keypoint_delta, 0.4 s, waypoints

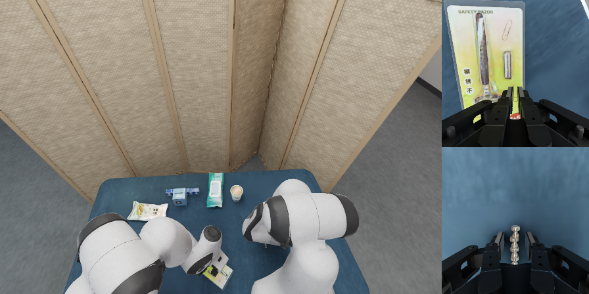R 225 1124 381, 0 100 -4, 100 0 -5, 30. L -89 1107 224, -15 98 -15, -56 -21 -80, 7. Camera 1145, -1 74 67, 100 1 0

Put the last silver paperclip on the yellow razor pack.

L496501501502501505494499494
